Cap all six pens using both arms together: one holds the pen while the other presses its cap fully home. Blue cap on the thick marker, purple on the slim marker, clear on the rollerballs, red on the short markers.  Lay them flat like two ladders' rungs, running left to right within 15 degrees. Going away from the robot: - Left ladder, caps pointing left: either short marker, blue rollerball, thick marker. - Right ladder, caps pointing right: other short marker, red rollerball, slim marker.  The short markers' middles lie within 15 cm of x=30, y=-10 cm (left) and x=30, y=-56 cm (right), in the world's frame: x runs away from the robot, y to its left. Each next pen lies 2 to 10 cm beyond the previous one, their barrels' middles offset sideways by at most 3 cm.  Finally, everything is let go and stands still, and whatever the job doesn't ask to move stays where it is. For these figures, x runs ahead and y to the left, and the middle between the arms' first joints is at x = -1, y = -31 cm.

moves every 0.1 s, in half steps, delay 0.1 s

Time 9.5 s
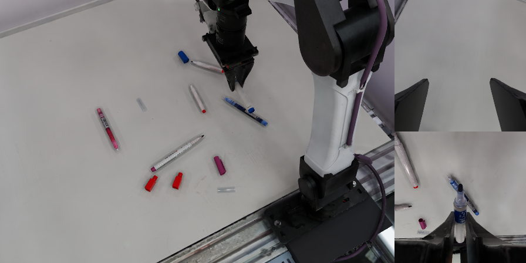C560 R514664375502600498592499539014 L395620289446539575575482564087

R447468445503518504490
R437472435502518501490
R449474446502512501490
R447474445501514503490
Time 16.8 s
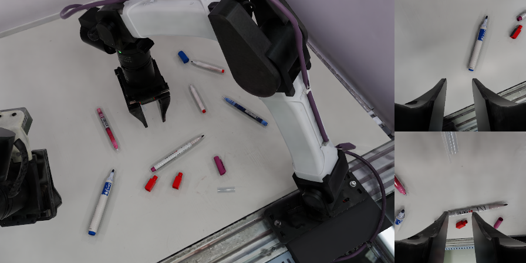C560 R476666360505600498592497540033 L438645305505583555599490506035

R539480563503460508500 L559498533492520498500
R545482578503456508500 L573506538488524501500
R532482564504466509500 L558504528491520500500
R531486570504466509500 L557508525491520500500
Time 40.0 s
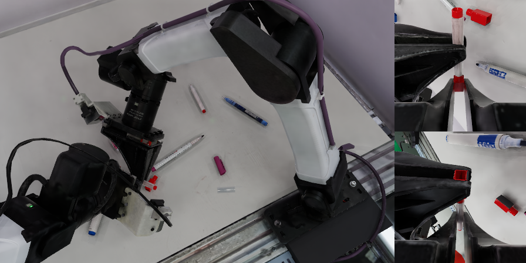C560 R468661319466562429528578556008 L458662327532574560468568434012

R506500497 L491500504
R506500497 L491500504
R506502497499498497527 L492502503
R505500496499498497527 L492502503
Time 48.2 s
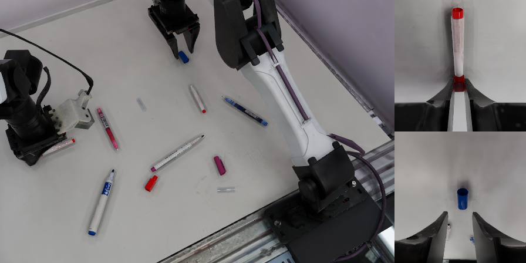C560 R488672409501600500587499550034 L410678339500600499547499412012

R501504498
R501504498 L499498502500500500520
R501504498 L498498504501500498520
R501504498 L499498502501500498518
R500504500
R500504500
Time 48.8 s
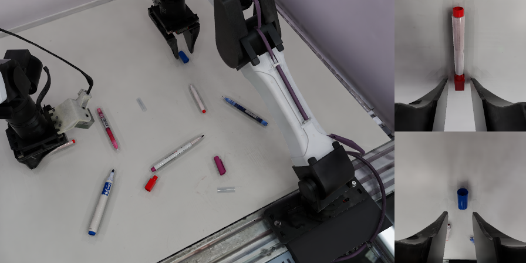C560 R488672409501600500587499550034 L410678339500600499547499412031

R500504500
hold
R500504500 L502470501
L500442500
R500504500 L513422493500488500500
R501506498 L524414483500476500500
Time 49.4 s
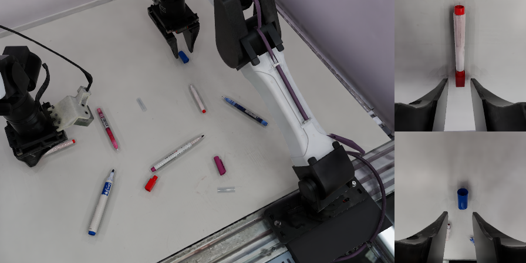C560 R487672409500600501587500550034 L410675340501600499548499412031

R501508498 L549422467500462500508
R501508498 L565428457502452501508
R502508496 L586442452504446500506
R501508498 L592456449504442500500
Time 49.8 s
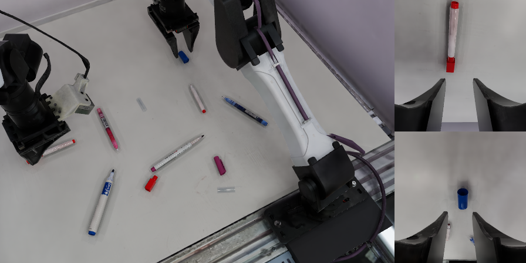C560 R488672409500600501587500550034 L417667337501600498562498421038

R501508498 L563472456503454499500
R502508496 L562486451500452500500
R501508498 L565494448500448500500
R502508496 L557494455500458500500
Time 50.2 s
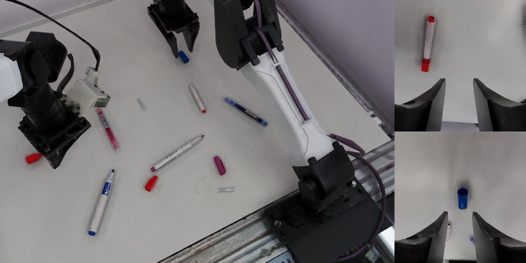C560 R488672409500600501587500550034 L427665331501600498577498436038

R502508496 L568494457504456500500
R504508497 L572496461506452501500
R504506497 L557498464506458501500
R504506497 L559502470507458499500
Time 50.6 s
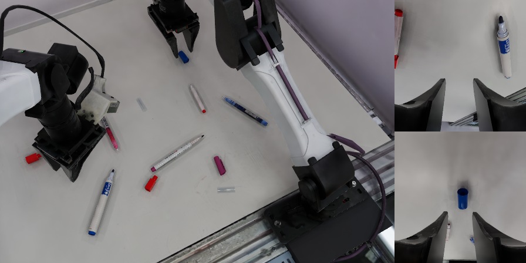C560 R488672409500600501587500550034 L437666325500600495587497450038

R502506496 L551506475509460500500
R502506496 L549506476509460500500
L544504480509468500500
L538504488509470500500
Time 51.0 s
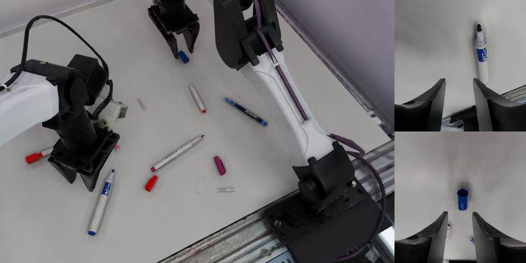C560 R488673409501600499587499550034 L444668321500600495593498463038

L527506492510474498500
R499496502 L522508493509476500500
R499496502 L518510491507478499500
R499496502 L519506494507480499500
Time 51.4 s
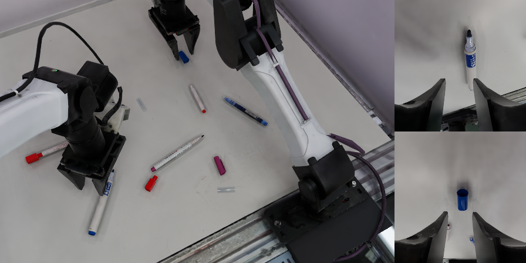C560 R488673409501600499587499550034 L447670319500600496596499473038

R499496502 L519508494507482499500
R499496502 L518510491507484499500
R499496502 L516510490507486499500
R497496501 L511506492506490501500
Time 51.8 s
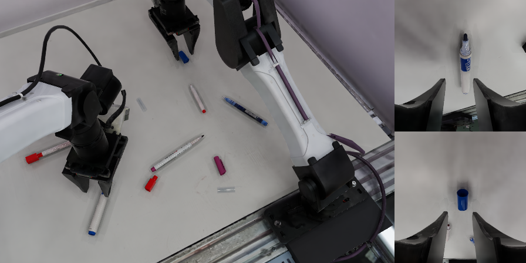C560 R488673409501600499587499550034 L449672319500600496598499480038

R497496501 L508500497506492501500
R499496502 L507496499507494499500
R499496502 L505496498506496501500
R499496502 L505496498506498501500
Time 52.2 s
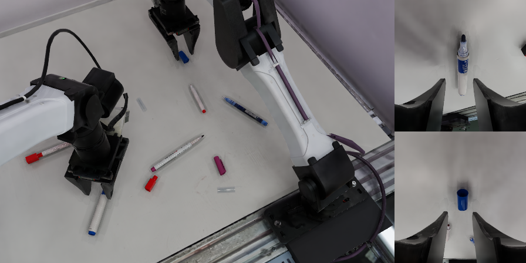C560 R488673409501600499587499550034 L449673319501600497598499482038

R499496502 L503494499
R499496502 L500494500
R499496502 L498494504
R499496502 L496496503
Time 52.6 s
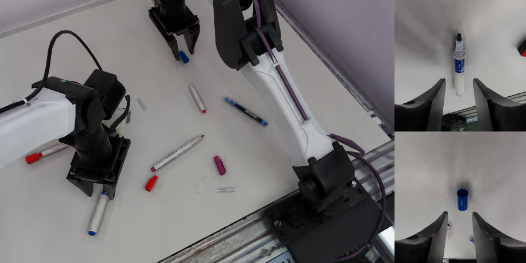C560 R488673409501600499587499550034 L450672318501600499598499483038

R499496502
R499496502 L496502500
R499496502 L496502500
R499496502
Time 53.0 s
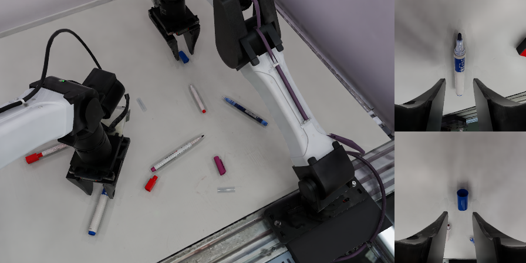C560 R488673409501600499587499550034 L450672318501600500598499483038

R499496502
R499496502
hold
R499496502
R499496502
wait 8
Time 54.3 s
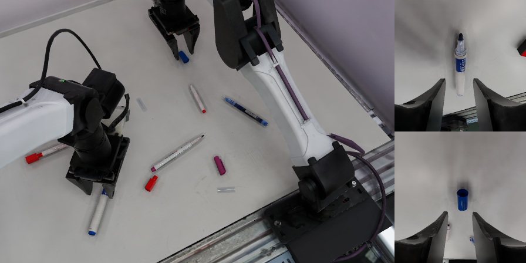C560 R488673409501600499587499550034 L450672318501600500598499483038

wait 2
R502510501 L501514498
R502520501 L502524496
R504526502 L500530496498502499500
R504530500 L501532498
R506526501500502500500 L504532502
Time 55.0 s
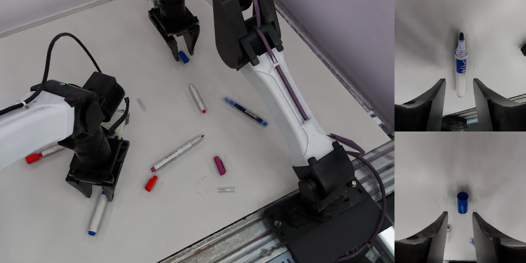C560 R488675409502600499587499550034 L450674317500600499598500483038

R503518504 L504528505
R502512505 L504528502
R502508505 L504526502
R503510504 L504526502
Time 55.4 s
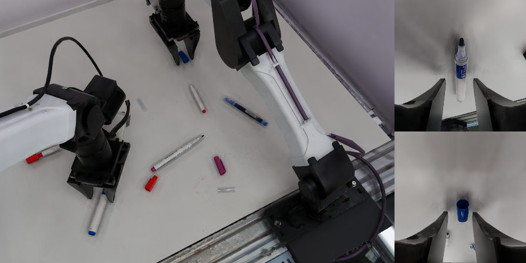C560 R488678409501600499587499550034 L450676318501600500598499483038

R506510501 L502526501
R505506503 L502526501
R505506503 L503524499
R504504502 L502520501
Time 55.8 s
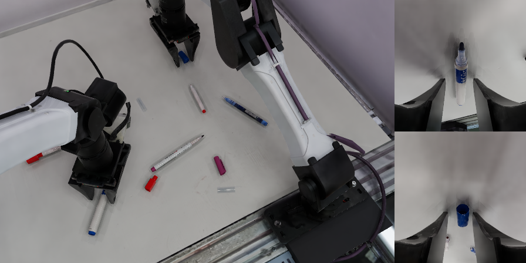C560 R488679409501600499587499550034 L450677318501600500598499483038

R505504503 L502518501
R505504503 L502516501
R504504502 L503516499
R505504503 L503516499
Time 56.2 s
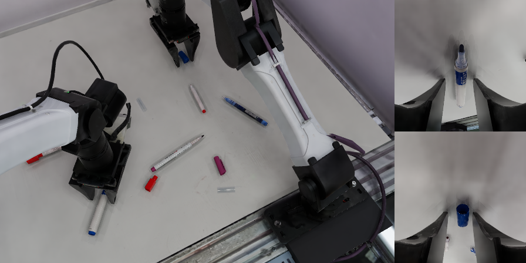C560 R488679409501600499587499550034 L450678318501600500598499483038

R505504503 L503514499
R504504502 L503508499
R504504502 L503504499
R504504502 L502504501
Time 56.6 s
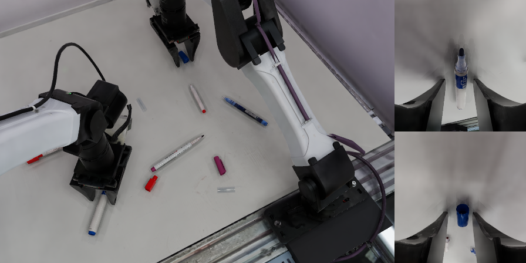C560 R488679409501600499587500549034 L450679318501600499598499482038

R504504502 L500504500
R502504501 L500504500
R502504501 L500504500
L500504500
L500504500
L500504500
L500504500
L500504500
L500504500
L500504500
L500504500
R502502501498500499466 L500504500500500500462
R502502501498500499466 L500504500500500500462
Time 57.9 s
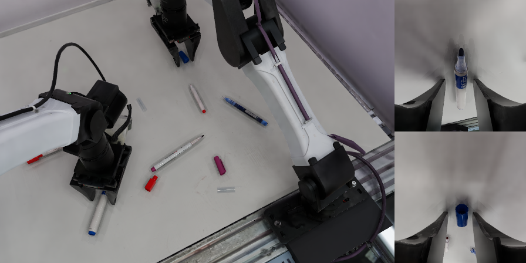C560 R488679409500600499587500549023 L450679318501600499598498482027

R500502500498500499478 L500504500500500500474
R497502496498500499487 L496502500501500503488
R496504495498498499487 L496502500501500503488
R497506492496498498487 L497502501501500503488
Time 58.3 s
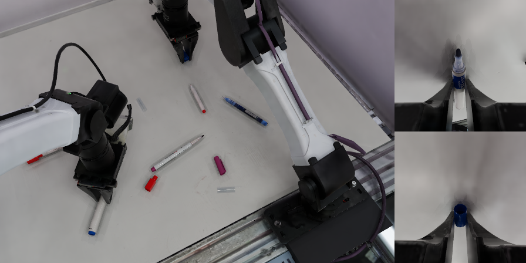C560 R489679410500600500588500548015 L450679318502600499598498482014

R497506492 L497502501
R499506493 L496502500
R501502494 L496502500
R502502496 L497502501
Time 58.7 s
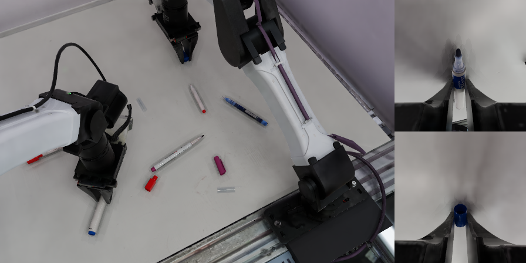C560 R489679410500600500588500548015 L450679318502600499598498482014

R502502496 L497502501
L496502500
L496502500
L497502501
R501476498 L496466500
R501448498 L496430500
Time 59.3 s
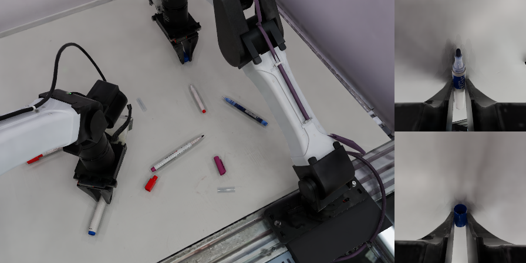C560 R489679410500600499588500548015 L450679318502600499598498482014

R501422498 L499418497500498491490
R501406498 L503410499500498478490
R503410481504488502490 L506418497503496463490
R507424465505476503490 L511422497503494452490
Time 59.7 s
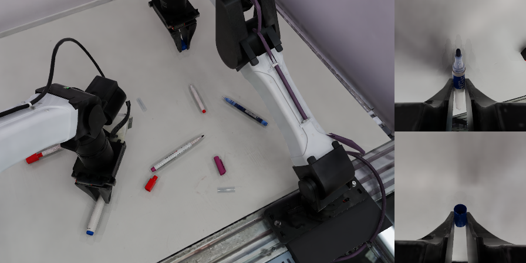C560 R487667413497600504587501548015 L451674317506600496598493482014

R508444441504460500490 L512432495502494445490
R486426454519448512490 L516442486498496443490
R464418470533440524490 L523450483498498440490
R458426473536438526490 L529448488500498439490
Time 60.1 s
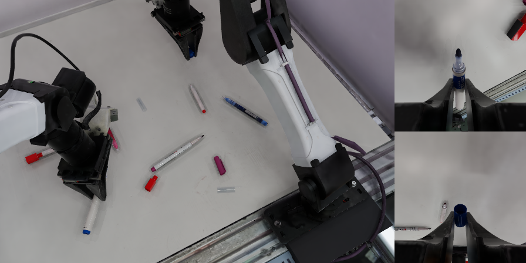C560 R491664400502600497577500563015 L450670315528596493595471487014

R463446472534438525490 L531446492503498438490
R465460473534440522490 L532442494504498437490
R465468473532440521490 L532442494502500436490
R462466473534440522490 L532442494502500436490
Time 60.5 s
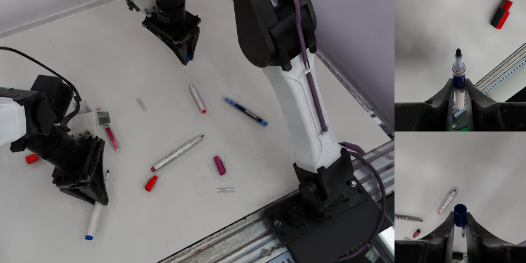C560 R490661392496600505558498582015 L452669313551585490585448492014

R460464472534438522490 L534444495500500435490
R459464470534438522490 L536452492496500435490
R459466470534438522490 L548456498496506448490
R459470470535440520490 L562462503494510459490
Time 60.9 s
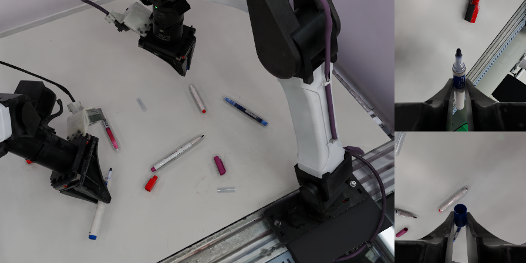C560 R487661384489599511533493594015 L456666312571570489570429493014

R460472468535440520490 L552462505499510472490
R458472469535440520490 L541458512504506479490
R458472469536440521490 L525456513507502483490
R458472469536442521490 L516458513505500487490
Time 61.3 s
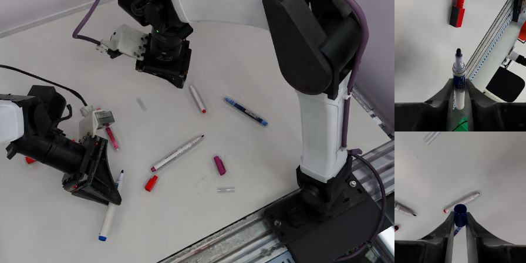C560 R485661375481597516507485599015 L460666312575565485565424493014

R458474469536442521490 L514460512505500487490
R458472469536442521490 L514462512505500487490
R457474471536442521490 L511466510504500488490
R458474469536442521490 L508474502502500492490
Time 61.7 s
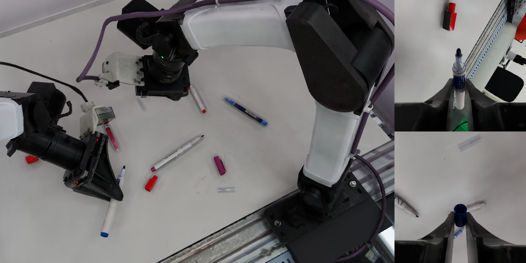C560 R483662367472594519481476595015 L461664314577562486561421492014

R456474468536444521490 L504482497
R456474468536444521490 L501488498
R454474467536444521490 L498490499
R454474467538444522490 L497492501
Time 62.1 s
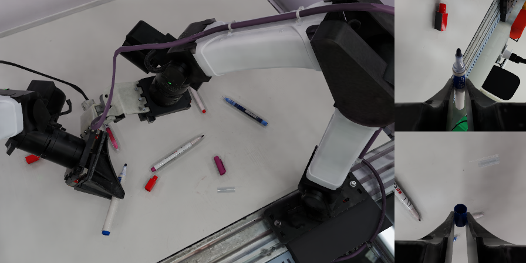C560 R481663360464591520458465584015 L462662313579560486560420493014

R452474466538444522490 L499494502
R453472464537444524490 L498496504
R451470465537446524490
R449470464539446525490 L499504502
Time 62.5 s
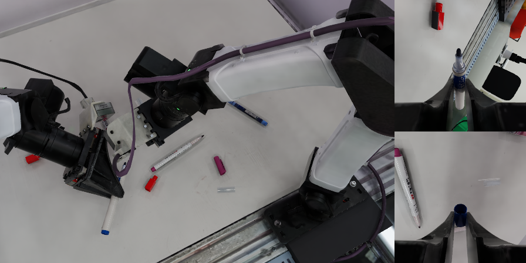C560 R478665352456587520440455566015 L462661313579560486559420492014

R447470463538446527490 L499504502
R448470461538446527490 L499504502
R446470461538448527490 L499504502
R443466461537450528490 L499504502
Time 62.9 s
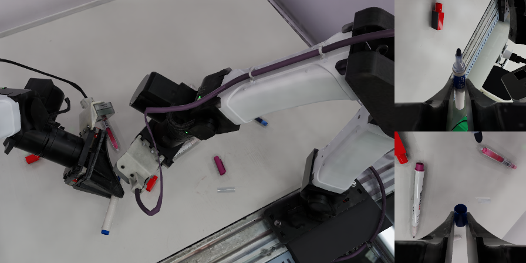C560 R475666345447583518428445542015 L462661313579560486559420492014

R449464473529462526490 L499504502
R450462479521472525490 L499504502
R453460482515480524490 L499504502
R457464480511484522490 L499504502
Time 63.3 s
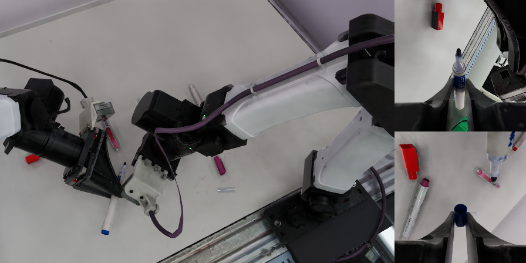C560 R470666341441579516425439525015 L462661313579560486559420492014

R461470480509486518490 L499504502
R466474482508488515490
R468476483506490514490
R468478483506490514490
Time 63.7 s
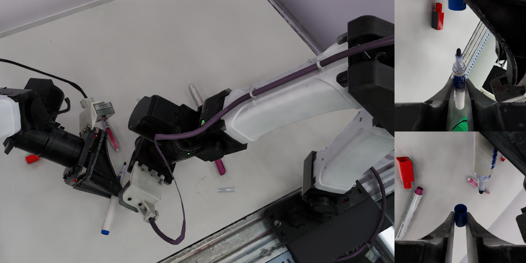C560 R468665338439578514425437520015 L462661313579560486559420492014

R465478484504490513490
R467478490504492513490
R470476493504494513490
R471472496505496516490
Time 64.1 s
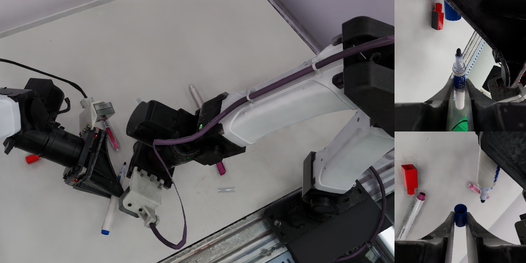C560 R467666337439578513424438518015 L462661313579560486559420491014

R470468498505496516490
R470468498505496516490
R471470499505496516490
R474472498503496515490
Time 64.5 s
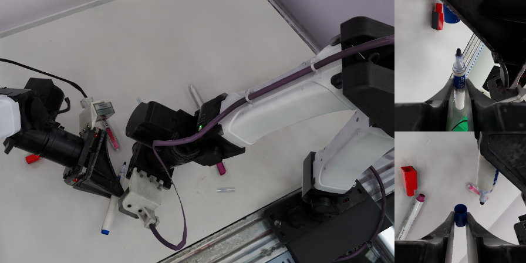C560 R466665336438577513425436517015 L462661313579560486560420491014

R479476501502498513490
R487482500503500508490
R493486501
R496490500
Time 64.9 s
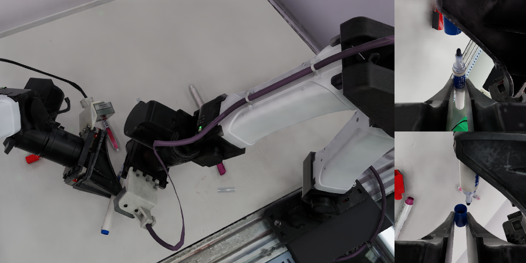C560 R464663336434574513428433516015 L462661313579560486560420491014

R499494502
R501496503
R504498502
hold
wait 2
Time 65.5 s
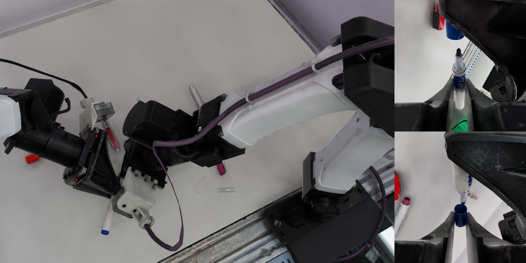C560 R463662336433573513428432515015 L462661313579560486560420492014

hold
R502502501
R502504501
R502502501
R501498498
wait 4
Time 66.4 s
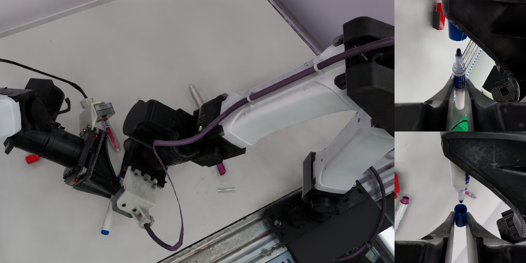C560 R463662336433573514428432515015 L462661313579560486560420492014

R499500493498496499490
R498502486
R497502480498494499490
R496502478500492500490
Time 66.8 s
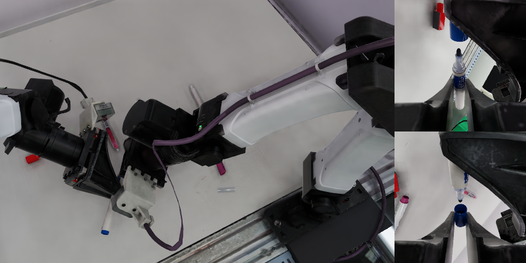C560 R463662335433573513428432515015 L462661313579560486560420492014

R494502477500492500490
R495502479500492500490
R496502478500492500490
R497502485
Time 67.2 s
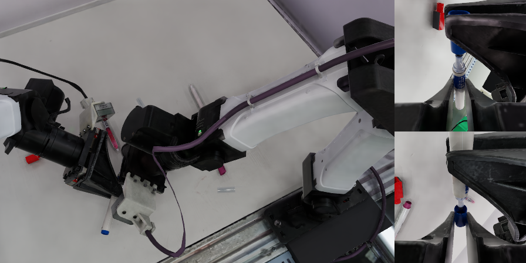C560 R462662333433573511428432512015 L462661313579560486560420492014

R498502487
R499502493
R500502496
R500502496
R500502496
R500502496
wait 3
R498500486498502499490
R496500473498506499490
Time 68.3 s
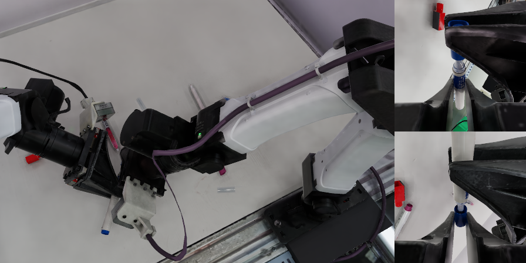C560 R462662331433573510427432511015 L462661313579560486560420492014

R493502453494498499490 L501500519509500500490
R490504445489492499490 L503500538519500499490
R486506427482480500490 L505500564531500496490
R486508407476470499490 L506498587543498495490
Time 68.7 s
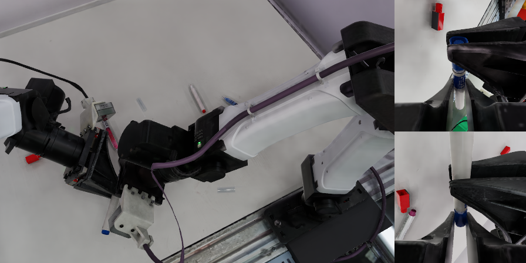C560 R462662327433573511428432513015 L462661313579560486560420491014

R483506390470460500490 L507492607555498495490
R478504369465452502490 L506486627565496493490
R476502373467452503490 L503484628565496493490
R478502373467452503490 L504484626565496493490
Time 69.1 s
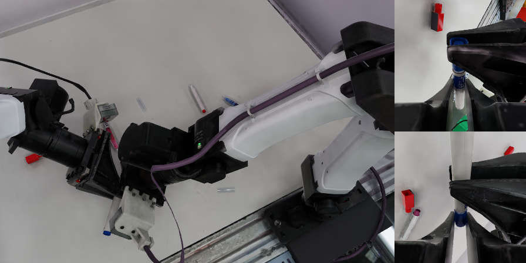C560 R463662327434574511427433514015 L463662313578560485560420491014

R479500403473464504490 L503488598550496495490
R479500428480472503490 L501492575539498495490
R479500428480472503490 L502492573539498495490
R481498445487478504490 L500492556531498496490
R482496461489484503490 L498494542522498498490
R485496472494488503490 L498494530517498498490
R485494481495492504490 L495494522512498499490
R487494486496494503490 L495494518510498498490
R488494494498494504490 L494494512507498499490
R488494498498496504490 L495494506507498499490
R489494503501498503490 L493494501504498500490
R491494509 L493494496
R493494514501500503490 L493494492502498501490
R492494516 L492494489
R492494511 L492494489
R492494511 L492494489
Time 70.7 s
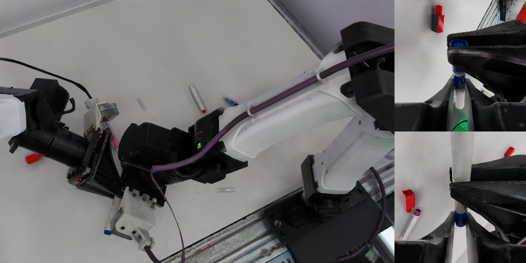C560 R463662327434575511427433513015 L463662314578560485560420491014

R493494510 L492494489
R493494510 L492494489
R493494510 L491494491
R494494512 L495494493
